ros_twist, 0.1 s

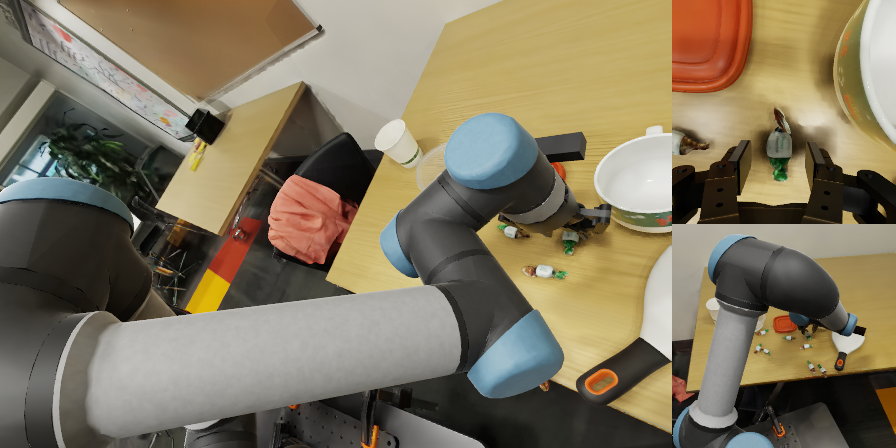R 511 -398 44, 17 -2 -99, -14 -99 0, 39. Camera 241 -516 585, 36 71 -60, 27 -70 -67

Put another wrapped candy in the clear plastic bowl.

twist: {linear: {x: 0.001, y: -0.001, z: -0.040}, angular: {x: 0.00, y: 0.00, z: 0.00}}
gripper: {position: 0.039}
